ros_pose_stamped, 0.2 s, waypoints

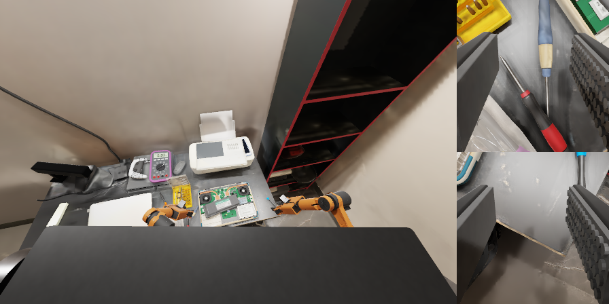R 336 -258 125, 28 24 -93, 64 -77 -1, 38. L 322 215 96, 34 -16 -93, -39 -92 2, 39. Base. Camera 56 2 956, 61 0 -79, 0 -100 1
right_pose: {position: {x: 0.3362, y: -0.2584, z: 0.1248}, orientation: {x: -0.924, y: -0.332, z: -0.176, w: 0.068}}
right_gripper: {position: 0.0385}
left_pose: {position: {x: 0.3223, y: 0.2150, z: 0.0956}, orientation: {x: 0.962, y: -0.195, z: 0.187, w: 0.046}}
left_gripper: {position: 0.0385}
base: {forward: 0.0000, left: 0.0000, turn_left: 0.000}

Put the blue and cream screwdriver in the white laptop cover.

right_pose: {position: {x: 0.3360, y: -0.2583, z: 0.1248}, orientation: {x: -0.924, y: -0.332, z: -0.176, w: 0.068}}
right_gripper: {position: 0.0379}
left_pose: {position: {x: 0.3223, y: 0.2150, z: 0.0956}, orientation: {x: 0.962, y: -0.196, z: 0.187, w: 0.046}}
left_gripper: {position: 0.0383}
base: {forward: 0.0085, left: -0.0051, turn_left: 0.010}
